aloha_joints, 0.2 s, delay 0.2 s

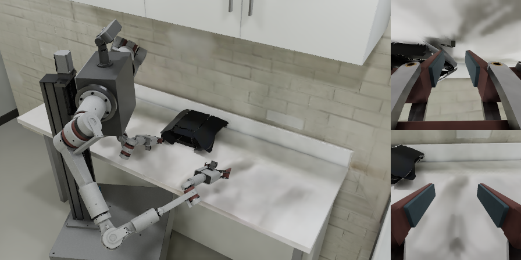R joints 130 -55 -137 -92 90 38 -41, 518 -74 111, 43 83 -36, 89 -46 -1, 63. L joints -64 -115 165 -90 90 141 73, 162 191 58, 20 83 -52, -97 23 -1, 33. Camera 539 -1497 1290, -9 82 -56, 99 10 0
[-1.110, -2.013, 2.887, -1.562, 1.577, 2.458, 1.267, 0.42, 2.270, -0.954, -2.387, -1.614, 1.568, 0.658, -0.711, 0.81]

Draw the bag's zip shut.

done
